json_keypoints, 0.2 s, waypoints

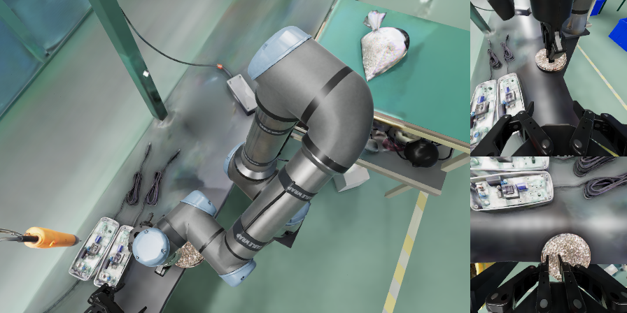R 226 -48 64, 0 -1 -100, 1 -100 1, 22. L 264 106 84, -15 -55 -82, -96 27 0, 87. Camera 49 -90 1073, 15 -29 -95, -89 -46 0
{"right": {"points": [225.0, -47.2, 183.6, 225.4, -27.1, 63.5, 225.7, -68.7, 63.7]}, "left": {"points": [282.1, 172.2, 182.5, 212.4, 120.1, 84.1, 315.6, 91.7, 84.2]}}

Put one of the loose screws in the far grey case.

{"right": {"points": [225.0, -47.1, 179.6, 225.4, -26.9, 59.5, 225.7, -68.9, 59.8]}, "left": {"points": [282.0, 171.9, 182.3, 212.2, 119.8, 83.9, 315.5, 91.5, 83.9]}}
